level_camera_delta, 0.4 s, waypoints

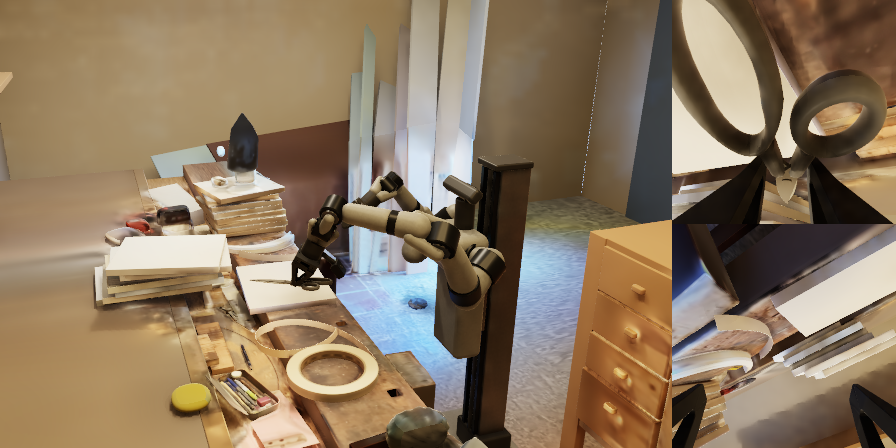R 31 730 1997, -73 63 -26, -3 -41 -91, 89. L -110 766 1645, -44 89 6, -15 -1 -99, 26. Base. Camera 913, 0 34 94, 100 0 0

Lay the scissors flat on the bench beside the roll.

R500500500500500500499 L500499500500500501474 B500520497
